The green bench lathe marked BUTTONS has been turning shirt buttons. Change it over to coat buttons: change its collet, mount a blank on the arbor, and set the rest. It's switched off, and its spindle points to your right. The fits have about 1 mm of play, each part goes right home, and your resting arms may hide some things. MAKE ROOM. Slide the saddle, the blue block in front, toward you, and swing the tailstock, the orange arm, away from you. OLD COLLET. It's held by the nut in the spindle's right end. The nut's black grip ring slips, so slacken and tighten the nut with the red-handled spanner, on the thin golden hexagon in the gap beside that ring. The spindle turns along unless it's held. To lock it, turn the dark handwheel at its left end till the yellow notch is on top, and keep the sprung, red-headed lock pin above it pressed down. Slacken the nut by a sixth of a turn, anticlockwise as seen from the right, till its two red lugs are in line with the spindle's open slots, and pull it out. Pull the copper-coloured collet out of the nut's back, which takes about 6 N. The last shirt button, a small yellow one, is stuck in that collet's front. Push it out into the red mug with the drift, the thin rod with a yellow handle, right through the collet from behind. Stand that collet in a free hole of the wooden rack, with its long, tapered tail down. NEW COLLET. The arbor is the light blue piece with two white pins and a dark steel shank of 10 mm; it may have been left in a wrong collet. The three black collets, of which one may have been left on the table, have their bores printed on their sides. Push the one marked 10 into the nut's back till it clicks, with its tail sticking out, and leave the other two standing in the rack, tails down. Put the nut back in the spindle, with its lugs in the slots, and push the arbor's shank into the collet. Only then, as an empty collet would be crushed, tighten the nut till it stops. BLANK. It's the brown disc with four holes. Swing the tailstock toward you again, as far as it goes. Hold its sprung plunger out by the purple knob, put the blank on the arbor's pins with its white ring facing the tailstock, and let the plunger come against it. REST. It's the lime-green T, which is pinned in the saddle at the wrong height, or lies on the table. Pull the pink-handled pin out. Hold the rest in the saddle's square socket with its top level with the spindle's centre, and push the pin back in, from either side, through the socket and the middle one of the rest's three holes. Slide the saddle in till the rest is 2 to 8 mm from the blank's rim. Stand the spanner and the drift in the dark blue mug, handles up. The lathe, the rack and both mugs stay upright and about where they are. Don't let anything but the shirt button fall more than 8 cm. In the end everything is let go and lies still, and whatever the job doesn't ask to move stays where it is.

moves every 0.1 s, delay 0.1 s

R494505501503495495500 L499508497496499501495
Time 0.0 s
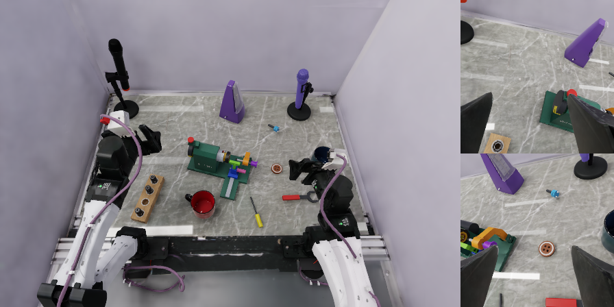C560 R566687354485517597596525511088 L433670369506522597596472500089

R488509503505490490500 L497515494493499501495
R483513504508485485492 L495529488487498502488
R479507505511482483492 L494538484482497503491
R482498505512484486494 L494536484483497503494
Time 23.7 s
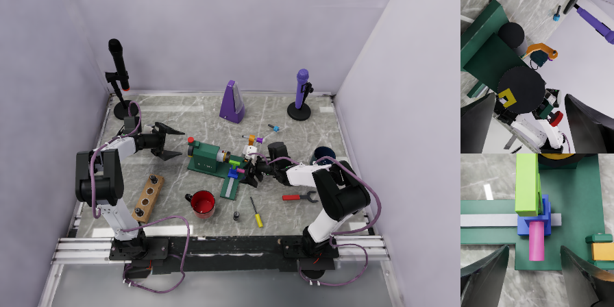C560 R516734363417551521525500597063 L456716386577551539517425564083

L504509488494502496500
L504507489495502497500
L503503492496501497500
L502500495498501498500
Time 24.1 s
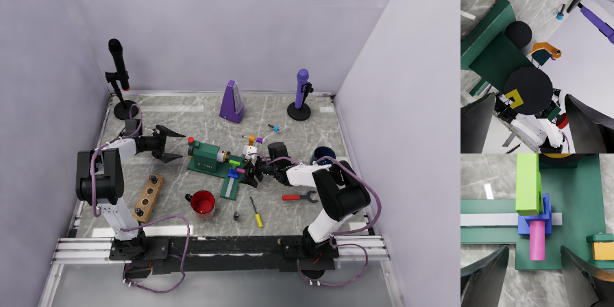C560 R516734363417551521525501597063 L457718384578551537516427566083

L502499497
L501499498
hold
hold
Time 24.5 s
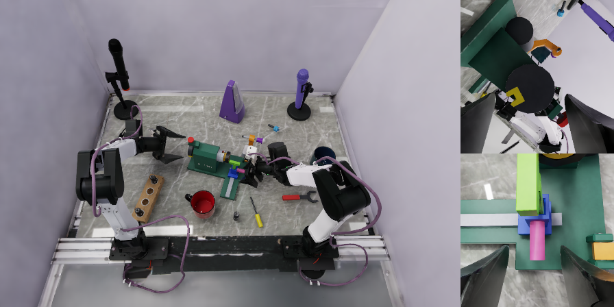C560 R516734363417551521525500597063 L457718383579550536516427567083

hold
hold
hold
hold
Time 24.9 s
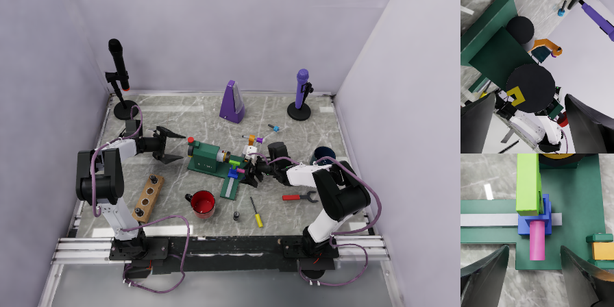C560 R516734363417551521525500597063 L457718383579550536516428567083

R497499501 L506499499
R493499502501499501500 L513499498502500500500
R490500503 L517500499
R489501506 L516498503505499501500
R491501508 L509494509506498502500
R492503510 L507494511507498502500
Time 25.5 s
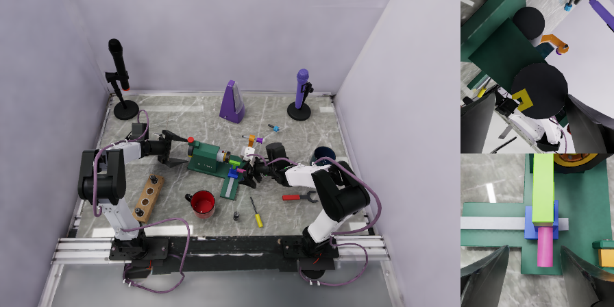C560 R514734361416551519523501597063 L462720380580550532515430570083

R493504512 L509494509507499503500
R492504513 L511495508507499503500
R492503513502502500500 L511496506506500502500
R491502515503502500500 L505497506505498503500
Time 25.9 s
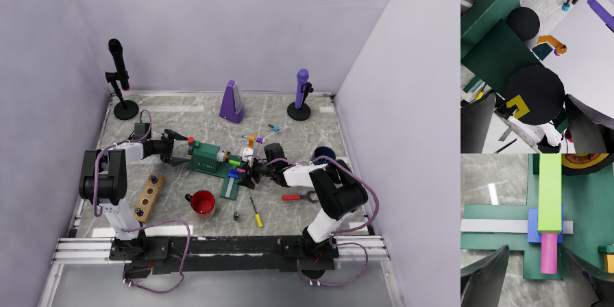C560 R513735361416551518522502598063 L465720381580550533515429569083

R490502516503503500500 L499496508505498503500
R490502517503503500500 L499496507505498503500
R492500517503503500500 L498496508506498503500
R493497517504503501500 L498496508506498503500
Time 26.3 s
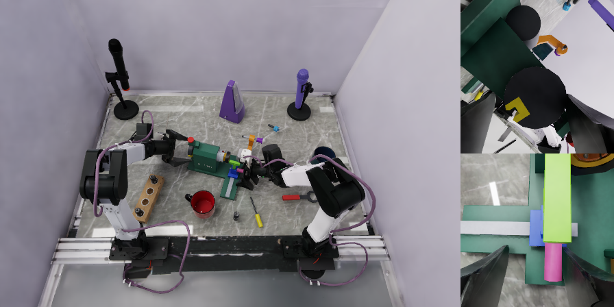C560 R512737360416552517522503598063 L466720381580550533515429569083

R493497517504502501500 L498496507505498502500
R493497517505502501500 L498496505504498502500
R493497517505502501500 L498497504503499501500
R493497517505502501500 L499498502
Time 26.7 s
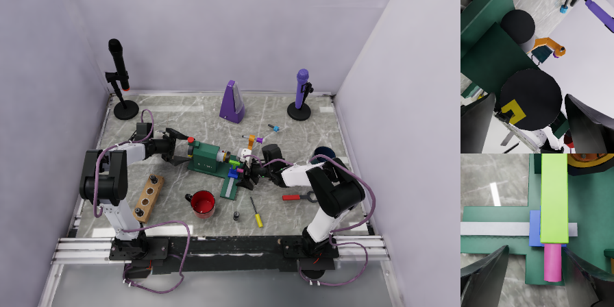C560 R512736360416552518523504597063 L466719382579550536516427566083

R493497517505502501500
R493497517505501501500
R493498517506501501500
R497496511506501501500 L499501500499500500485
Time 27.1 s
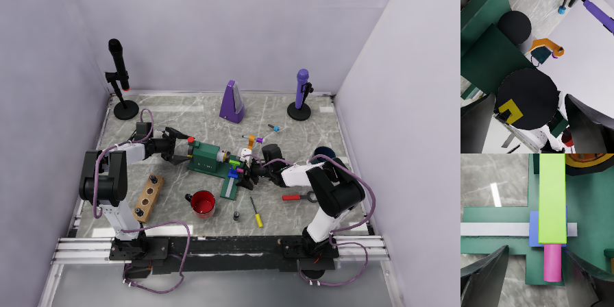C560 R512736360416552518523504597063 L466719383579550537516426565083

R500494506506501501500 L499501500499500500485
R502492504506501501500 L500501500499500500475
R504489503506501501500 L499501500499500500485
R503484507506501501493 L500501500499500500487
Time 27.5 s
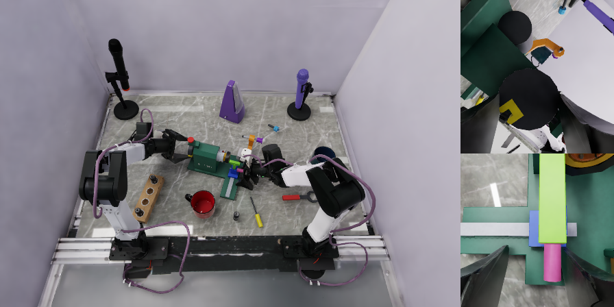C560 R512736360416552518523504597063 L466719382579550537516426566067

R502482511505500500493 L500500500500500500487
R501483514504500500490 L500501499492500502487
R500484516502501499494 L499501499486500503490
R500486514 L499501499485500504490
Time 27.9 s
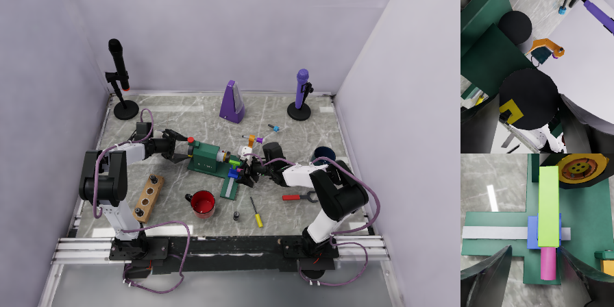C560 R511732362416550519523501597054 L466719382578551536516428567067

R498492510 L500502499482500504490
R497497508 L500502498481501504490
R497499508 L500502498482501504490
R496501509 L499501499483500503490
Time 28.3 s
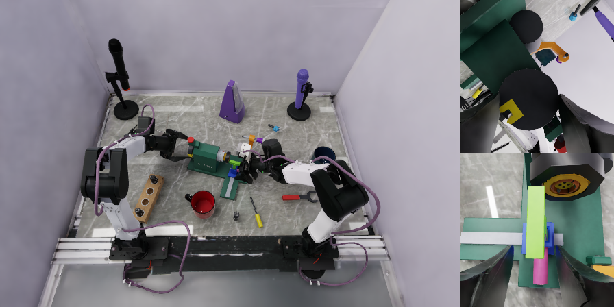C560 R510730364416550520523500597052 L466719382576560527519440578067

R494503509 L500501499484500503490
R492506509 L500501498483500504490
R494505510 L500501498486500503490
R496501511 L499502498483500504490
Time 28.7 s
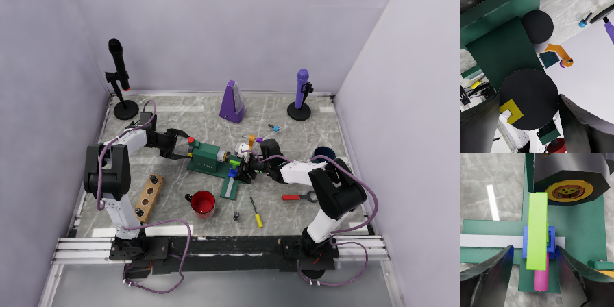C560 R509732363416551519522500598052 L466720382573566518521453586067

R498498511502502500500 L499502498479500504490
R498497511502502501500 L499502498474500506490
R498497510502502501500 L499502497473500506490
R499498509 L499502497473500507490
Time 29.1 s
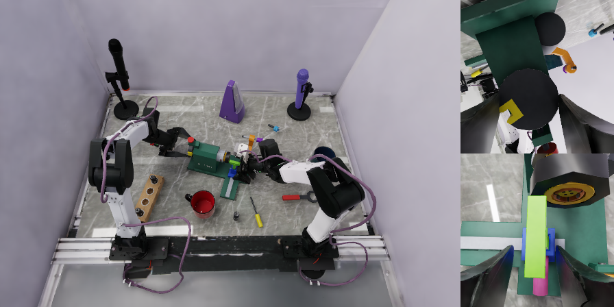C560 R508732364416551519522500598052 L466720381570571505523471593067

R499499508 L499502497473500507490
R500499507 L499501497473500507490
R501500504 L499501497474500507490
R501500502 L499501497474500507490
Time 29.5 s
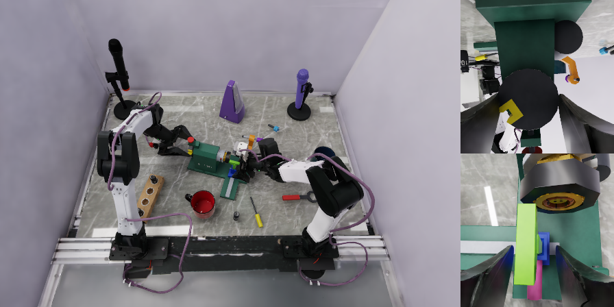C560 R508732366416550520523499597052 L465720380566574485524498597067

L499501498474500507490
L499501498482500505490
L499501499489500503490
L499501500496500501490
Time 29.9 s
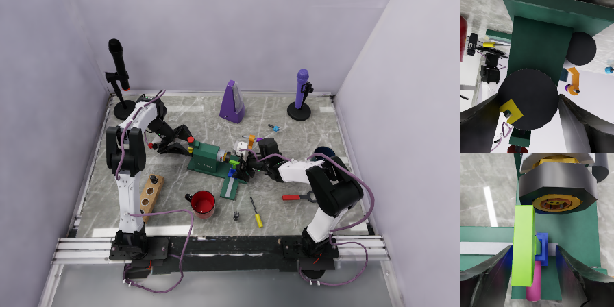C560 R507731366416550521523499597052 L465720379561572469523521595067

hold
hold
hold
hold
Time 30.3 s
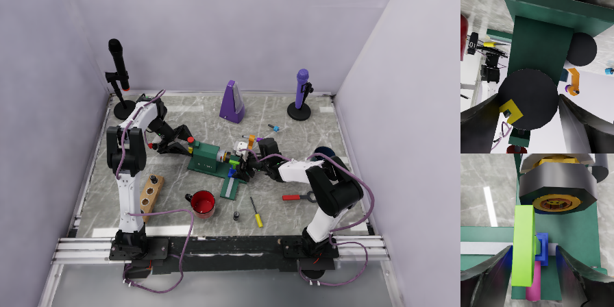C560 R507731366416550521523499597052 L465720379561572468523523595067

hold
hold
hold
hold
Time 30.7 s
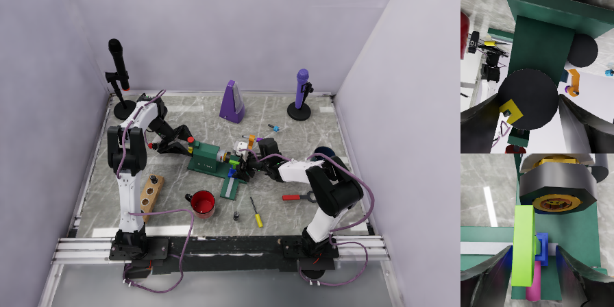C560 R507731366416550521523499597052 L465720379561572466523524594067

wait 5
R501501500500500499460 L500501500501500500522
R500501500500500499460 L500501500501500500522
R500501500500500499461 L500501499500500500519
R501501500500500500480 L500499495
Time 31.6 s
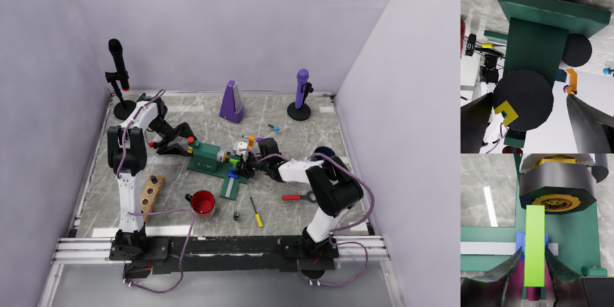C560 R507731366416550521523499597022 L465720381561573469523521595088

R501501500500500500480 L500499494496500500500
R501501500500500500480 L500499494496500500500
L495499495499500500500
L490499497501500499500
R498501492 L491499498509500497500
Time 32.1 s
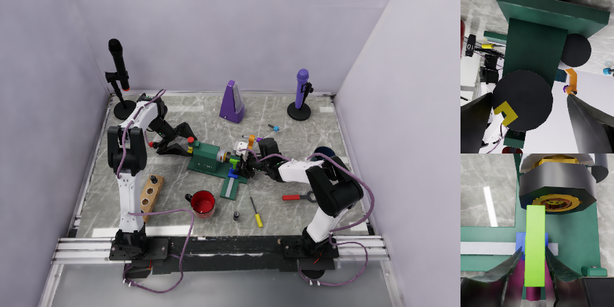C560 R507731366416550521523499597022 L465720381561573469524521595088

R497501485 L492499498515500495500
R496502480499499499490 L494496501522499494500
R495502474 L498487508530499493500
R494502469 L500482513534499491500
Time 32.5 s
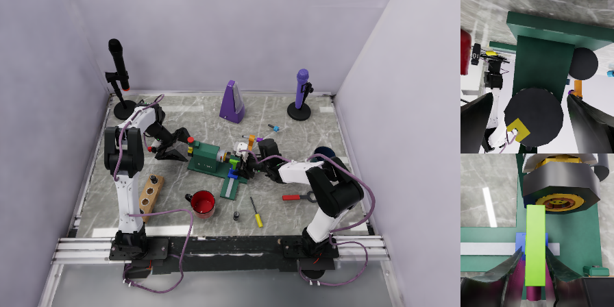C560 R507731365416550522524499597022 L463725377562574472525515596088

R494502466 L501482515535499490500
R494502466 L501485515534499489500
R494503467498497500490 L502486513533499488500
R494503467498497500490 L502484513533500488500
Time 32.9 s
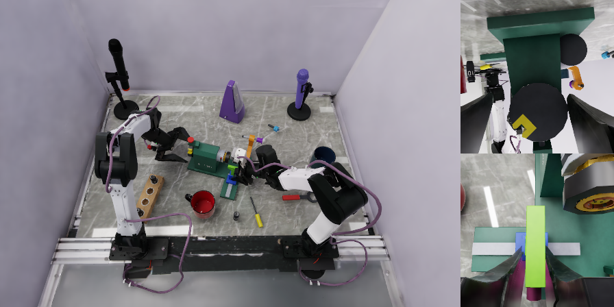C560 R505731358417551522525499597022 L463724379566575495525485596088

R494503468498497500490 L502482512532500489500
R496503472498497500490 L502481510526501490500
R496503474497497500490 L502481509524501491500
R497503475497497500490 L502481507521502491500
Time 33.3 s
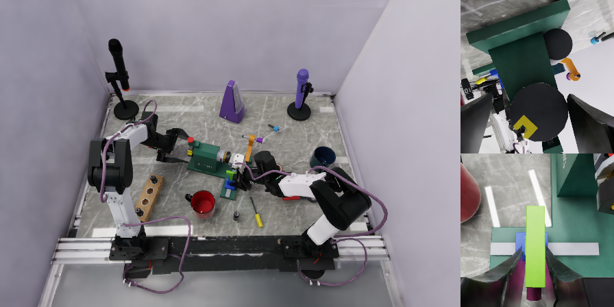C560 R504731353417551522525499597022 L463724380569571509523466591088

R497503475497497500490 L502482506520501491500
R497503475497496500490 L502481505519501492500
R498503479497496500490 L505481504516501493495
R498503481497496500490 L507481502513502493495
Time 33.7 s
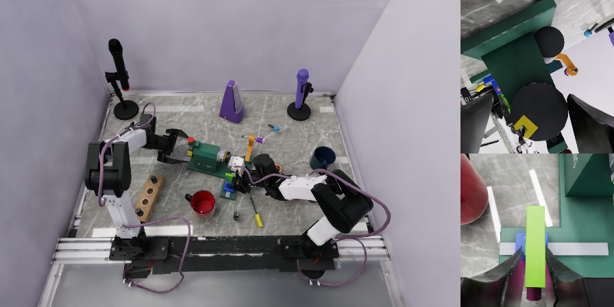C560 R504731350417551522525499597022 L463724381572568518522454586088

R499503483497496500490 L510482500511502494500
R499503483497496500490 L510483499508502494500
R499503483497496500490 L509483499507501494500
R499503483498496500490 L508483499506501494500
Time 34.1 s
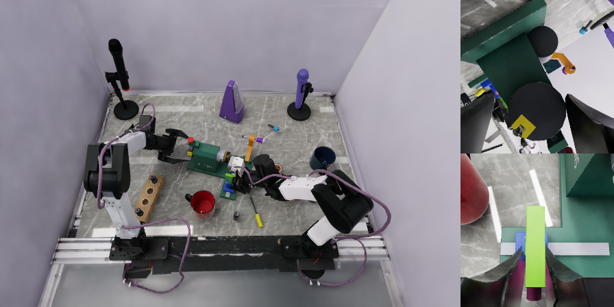C560 R503731350417551522525499597022 L464724382572566522521449583084

R499503484498497500490 L508483498506502494500
R500503487497497500490 L507483499506502495500
R501503491497497500490 L507483499506502495500
R501503493498497500490 L507484499506502495500
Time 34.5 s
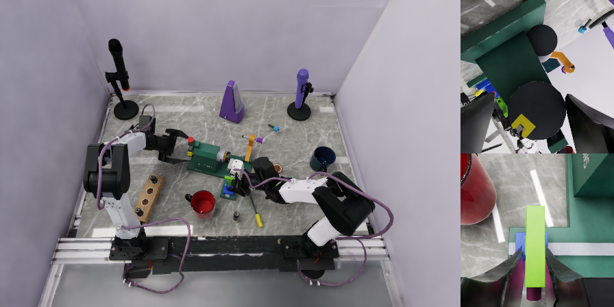C560 R503731348416550522524499597022 L464723382573565522521448583084

R501503494498497500490 L504489501504501497500
R501503494498497500490 L501495502
R501503494498497500490
R501503494498497500490 L499502501
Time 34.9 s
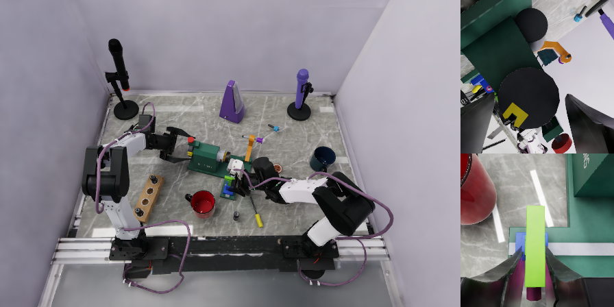C560 R503731348416550522524499597022 L466719382576561524520444580084

R501503494498497500490 L499502501
R501503494498497500490 L499502501
R501503494498497500490 L499502501
R501503494498497500490 L499502501
R501503494498497500490 L499502501
R501503494498497500490 L499502501
R501503494498497500490 L499502501
R501503494498497500490 L499502501
R501503494498497500490 L499502501
R501503494498497500490
R501503494498497500490 L499502501
R501503494498497500490
R501503494498497500490
R501503494498497500490
R501503494498497500490
R501503494498497500490
R501503494498497500490
R501503494498497500490
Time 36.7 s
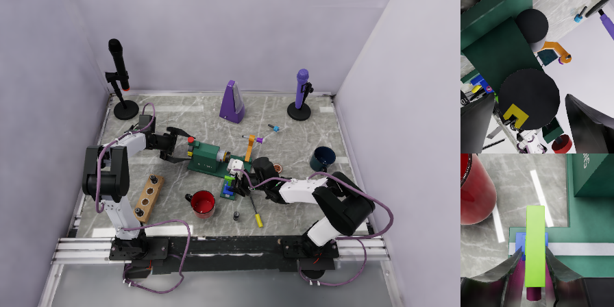C560 R503731348416550522524499597022 L466720382576561524520444580084

R501503494498497500490
R501502497499499500490 L500500500501500500485
R500500501500500500490 L500499500500500500485
R500500501500500500526 L500499500500500500474
R500500501500500500526 L500499500501500500484
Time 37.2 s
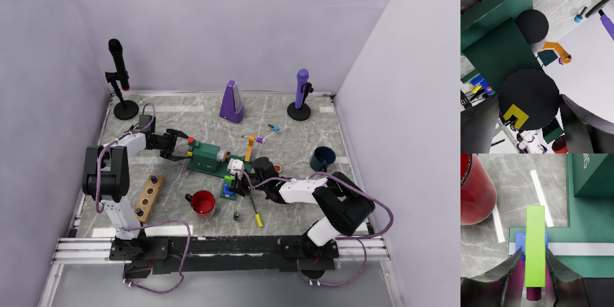C560 R503731348416550522524499597022 L466720382576561524520444580068

R500500501500500500524 L500500500500500500487
R500497508502502500500 L500500499500500500487
R500495511504504500500 L500500500500500500487
R500495512504504500500
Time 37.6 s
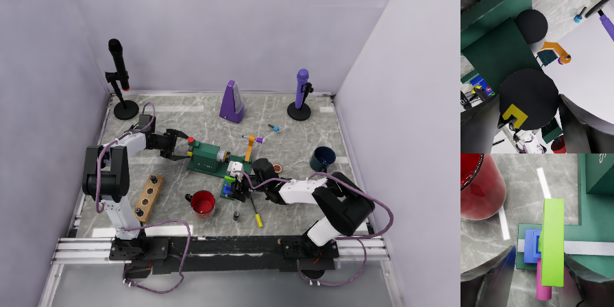C560 R503733345416551517521502598047 L466720382576561524520444580067

R500496511504504500500
R500495511503503501500
R499495510503503501500
R498495508503502501500 L500500499494500502490
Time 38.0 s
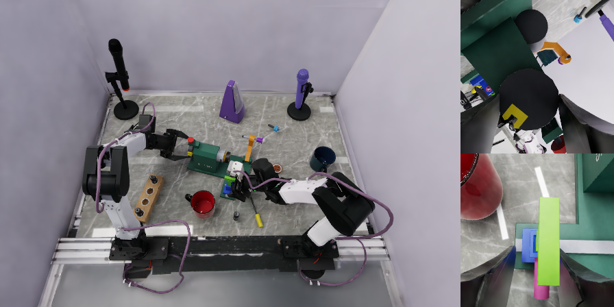C560 R503733345417552519523501597047 L466720382576561524520444580067

R498495506503501501500 L500501499487500503490
R503490504 L499501498481500505490
R509486501 L499501498478500506490
R520478497 L499501498477500506490
